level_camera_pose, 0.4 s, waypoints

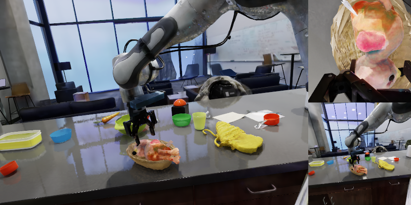R -69 321 656, 18 98 -10, -76 7 -65, 73. Camera 425, -3 25 97, 99 11 0
R483580414518598490424507435073

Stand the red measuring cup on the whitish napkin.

R522569431517598492432506427072
